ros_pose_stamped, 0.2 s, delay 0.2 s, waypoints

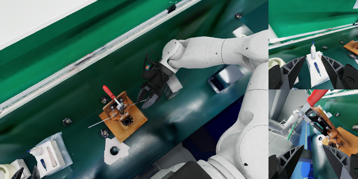R 296 -134 216, -27 88 -39, 68 -11 -72, 58. L 343 391 169, 79 -37 -49, -43 -90 0, 58. Camera 148 12 975, 28 -19 -94, -57 -82 0
right_pose: {position: {x: 0.2961, y: -0.1336, z: 0.2159}, orientation: {x: -0.737, y: -0.387, z: -0.102, w: 0.544}}
right_gripper: {position: 0.0576}
left_pose: {position: {x: 0.3428, y: 0.3912, z: 0.1688}, orientation: {x: 0.843, y: -0.190, z: 0.491, w: 0.110}}
left_gripper: {position: 0.0577}

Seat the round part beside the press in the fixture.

right_pose: {position: {x: 0.3543, y: -0.1276, z: 0.2439}, orientation: {x: -0.755, y: -0.174, z: -0.031, w: 0.631}}
right_gripper: {position: 0.0582}
left_pose: {position: {x: 0.3424, y: 0.3913, z: 0.1689}, orientation: {x: 0.844, y: -0.191, z: 0.490, w: 0.110}}
